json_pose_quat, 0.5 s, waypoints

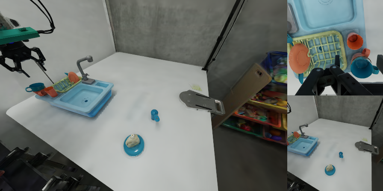R 459 308 251, 3 0 -100, -100 7 -3, 65. Camera 288 -335 483, 67 28 -69, 39 -92 1
{"arm": {"position": [0.459, 0.308, 0.251], "rotation": [0.010, -0.680, 0.733, -0.010], "gripper": 0.065}}

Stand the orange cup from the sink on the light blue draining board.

{"arm": {"position": [0.451, 0.303, 0.252], "rotation": [0.000, -0.686, 0.728, 0.001], "gripper": 0.064}}
